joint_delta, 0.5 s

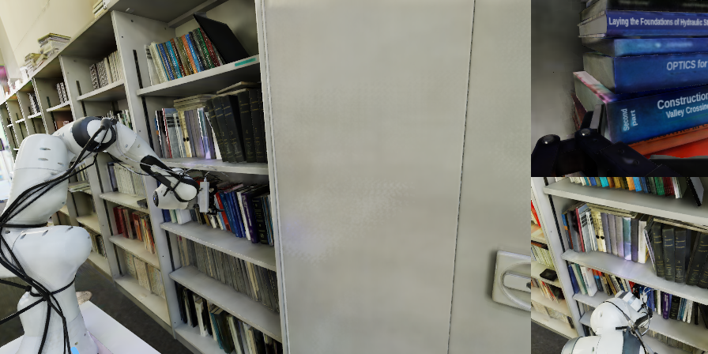R joints 38 26 -28 -110 -138 152 60, 753 112 231, 94 -18 -29, -32 -16 -93, 88. Camera -131 -813 611, 79 58 -21, 58 -81 -8

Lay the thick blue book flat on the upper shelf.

R564499504315439214569501
